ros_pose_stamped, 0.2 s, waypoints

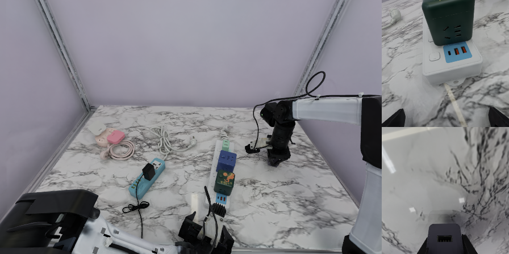R 348 -329 35, -2 -10 -99, 98 -21 1, 29. L 123 -60 20, 85 -25 -46, -36 -92 -16, 88. Camera -90 1 575, 76 -1 -65, 0 -100 2
right_pose: {position: {x: 0.3484, y: -0.3291, z: 0.0354}, orientation: {x: 0.776, y: 0.628, z: -0.039, w: 0.035}}
right_gripper: {position: 0.0287}
left_pose: {position: {x: 0.1233, y: -0.0596, z: 0.0198}, orientation: {x: 0.830, y: -0.201, z: 0.519, w: 0.027}}
left_gripper: {position: 0.0881}

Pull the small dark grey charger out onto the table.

right_pose: {position: {x: 0.3484, y: -0.3303, z: 0.0300}, orientation: {x: 0.773, y: 0.628, z: -0.072, w: 0.055}}
right_gripper: {position: 0.0000}
left_pose: {position: {x: 0.1311, y: -0.0754, z: 0.0504}, orientation: {x: 0.816, y: -0.127, z: 0.560, w: 0.059}}
left_gripper: {position: 0.0886}
